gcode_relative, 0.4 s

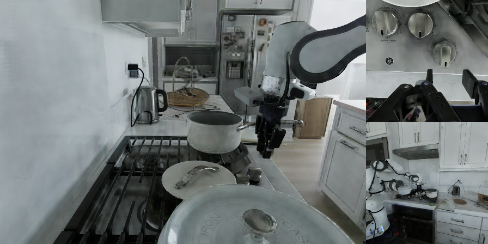R 508 86 112, 7 6 -100, 70 -71 0, 42. Camera 284 690 391, 63 -71 -31, -74 -67 1

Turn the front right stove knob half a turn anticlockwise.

G91 G1 X3.3 Y3.1 Z-35.9 A-0.1 B0.1 C0.2 S42.2
